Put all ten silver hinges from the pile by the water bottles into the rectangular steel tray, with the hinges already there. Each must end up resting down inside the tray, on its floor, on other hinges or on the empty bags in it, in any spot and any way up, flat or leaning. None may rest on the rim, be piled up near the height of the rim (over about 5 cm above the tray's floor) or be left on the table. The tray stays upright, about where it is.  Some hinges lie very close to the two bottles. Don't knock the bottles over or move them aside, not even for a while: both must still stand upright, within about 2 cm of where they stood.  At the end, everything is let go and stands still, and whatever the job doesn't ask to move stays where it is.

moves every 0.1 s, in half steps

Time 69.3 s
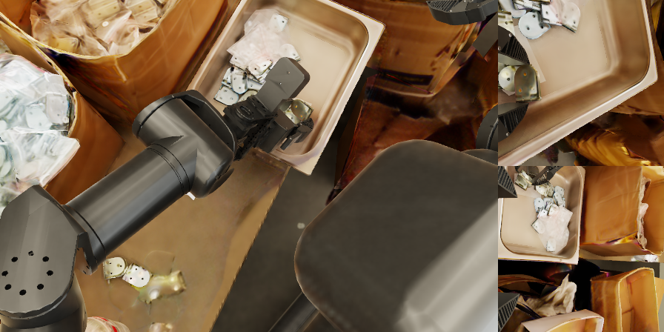C573 R562670377423557528534500594095e634674296 L520722345550574545567500426044e445637256

L497506500501498499508
L490456490497504506506
L486410477493508513500
L472382468494514523494e485404493
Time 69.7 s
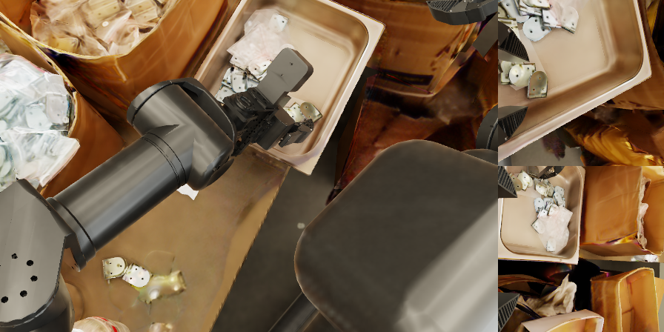C573 R562670377423557528534500594095e634674296 L518712341547579539564501423050e444629255

L461394448491518528493e490398487
L459400440489518529495
L455402438488520531500
L471440464494512520500
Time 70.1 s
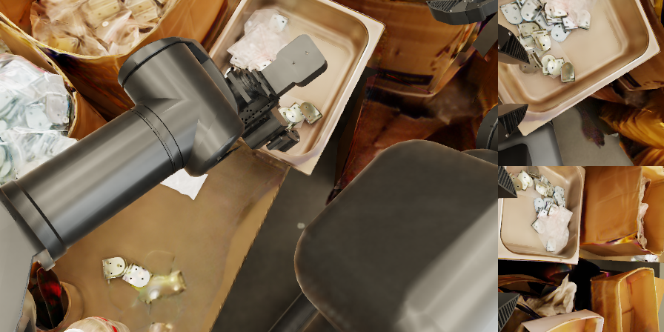C573 R562670377423557528534500594095e634674296 L510693329535590527553505415046e443610252

L489478494501502507500
L497502497
L497502497
L497502497
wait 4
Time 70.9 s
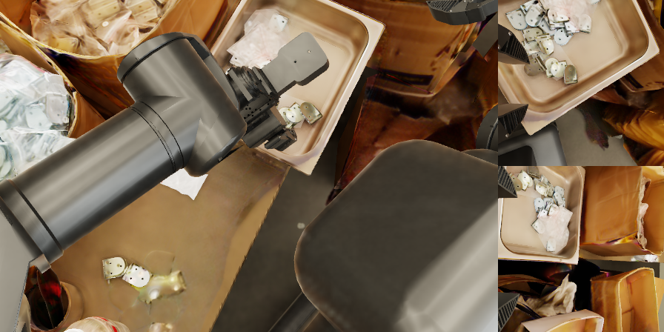C573 R562670377423557528534500594095e634674296 L509692329533590527553506415046e443607251

hold
L489508497500502503500e499498499
L459528486498504513500e497492491
L419552473498508524500e493482484
L381568454496512534500e491474473
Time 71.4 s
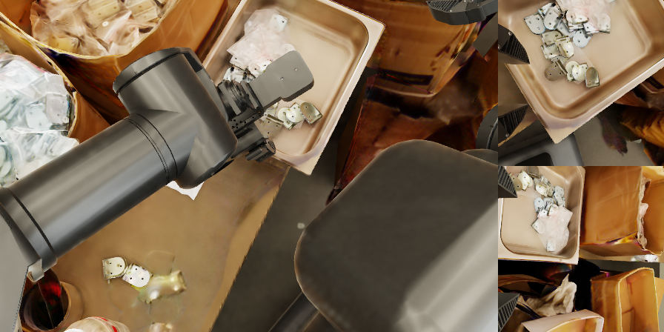C573 R562670377423557528534500594095e634674296 L498700325524594525548511413046e442605249

L350576430492516541500e488470464
L335576409486518544500e487466460
L333568389481518541500e488464456
L340554374478520538500e488464450
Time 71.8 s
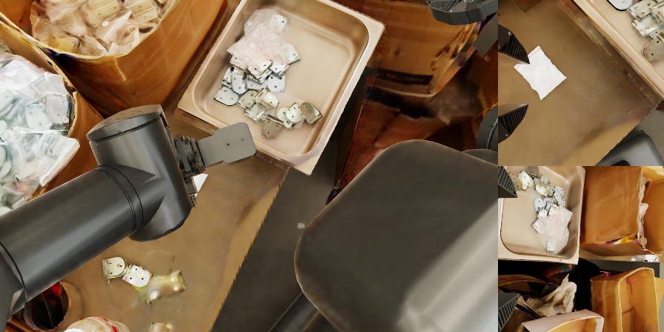C573 R562670377423557528534500594095e634674296 L465714306498599514531514406046e440599241

L353542364475520532500e490466449
L378530364475516526500e491468450
L402518378478512521500e494474456
L434510405483510511500e498480466
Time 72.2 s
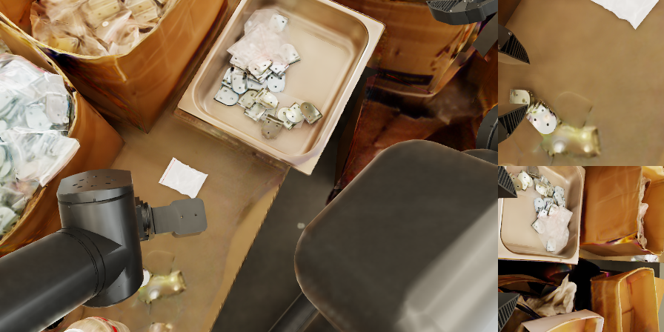C573 R562670377423557528534500594095e634674296 L442720281482598499518503402046e438594232

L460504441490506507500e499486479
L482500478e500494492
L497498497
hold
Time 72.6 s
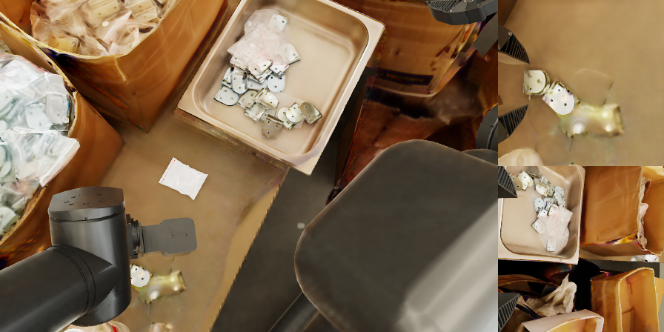C573 R562670377423557528534500594095e634674296 L439721275479598497517500401046e438592230

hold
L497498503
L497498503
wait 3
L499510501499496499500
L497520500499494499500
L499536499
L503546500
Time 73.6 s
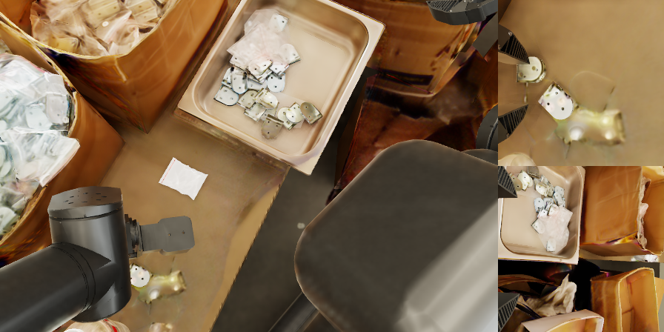C573 R562670377423557528534500594095e634674296 L438725276480598496519500402046e437595231

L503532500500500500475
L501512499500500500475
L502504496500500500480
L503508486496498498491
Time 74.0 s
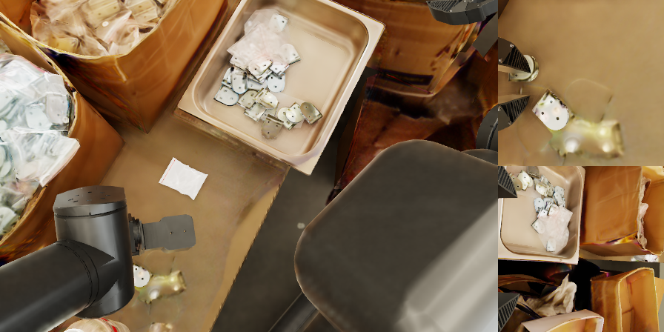C573 R562670377423557528534500594095e634674296 L438726278479598498518502402025e436597232

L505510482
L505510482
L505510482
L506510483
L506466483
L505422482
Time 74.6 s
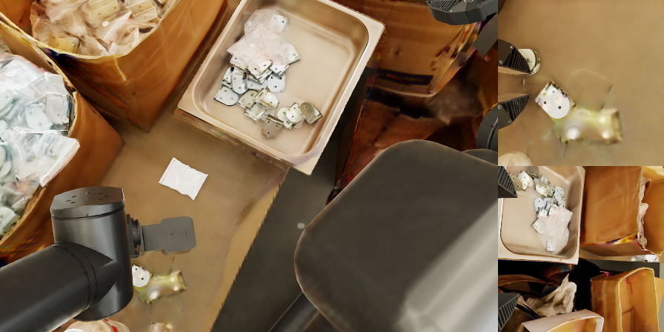C573 R562670377423557528534500594095e634674296 L439722275480598495519499402022e437594230

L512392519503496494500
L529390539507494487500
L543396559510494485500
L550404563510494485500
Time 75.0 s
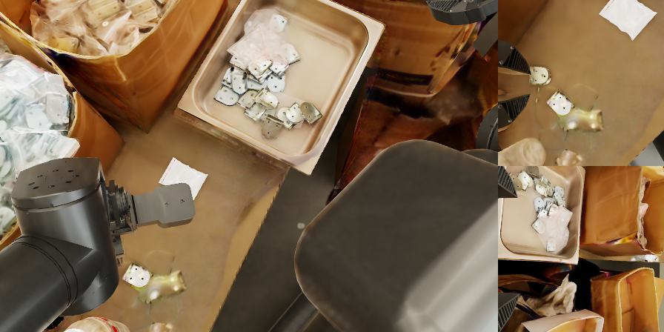C573 R562670377423557528534500594095e634674296 L446702282490599497524500403022e441583222

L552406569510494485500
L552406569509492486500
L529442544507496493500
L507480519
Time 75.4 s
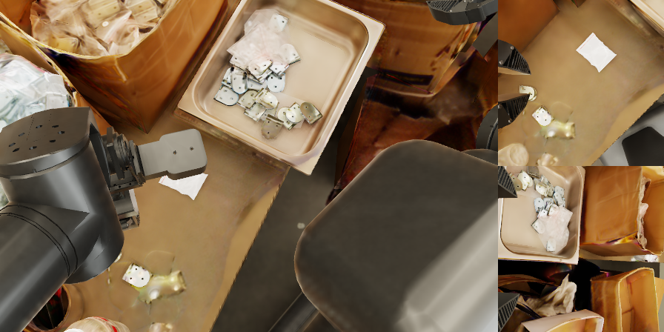C573 R562670377423557528534500594095e634674296 L453687292497600502528503404022e444579221

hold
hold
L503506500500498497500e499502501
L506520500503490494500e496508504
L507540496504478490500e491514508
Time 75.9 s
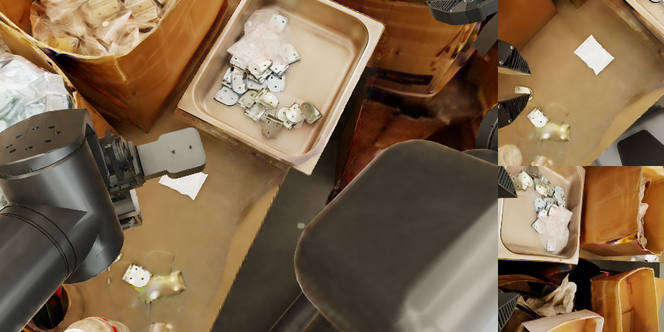C573 R562670377423557528534500594095e634674296 L454690293500600504533504406022e443580221

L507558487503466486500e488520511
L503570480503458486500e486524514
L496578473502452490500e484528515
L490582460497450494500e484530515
